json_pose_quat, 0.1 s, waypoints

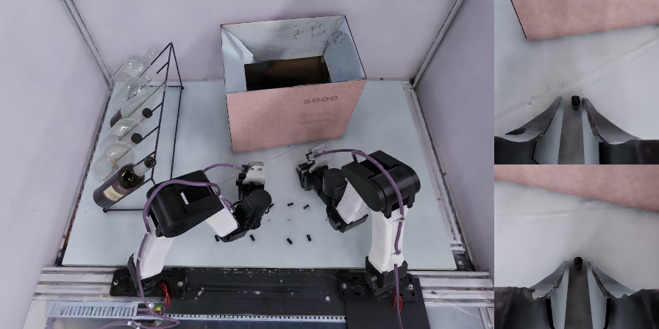R 360 -129 18, 87 43 -24, 44 -90 -1, 20. L 321 30 27, 98 -1 -19, -1 -100 -2, 19. Camera -183 9 954, 51 3 -86, 2 -100 -3
{"right": {"position": [0.360, -0.129, 0.018], "rotation": [0.141, -0.767, -0.174, -0.601], "gripper": 0.020}, "left": {"position": [0.321, 0.030, 0.027], "rotation": [0.004, -0.773, 0.010, -0.634], "gripper": 0.019}}

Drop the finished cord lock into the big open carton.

{"right": {"rotation": [0.143, -0.764, -0.173, -0.604], "gripper": 0.021}, "left": {"position": [0.323, 0.027, 0.035], "rotation": [-0.004, -0.769, 0.005, -0.639], "gripper": 0.020}}
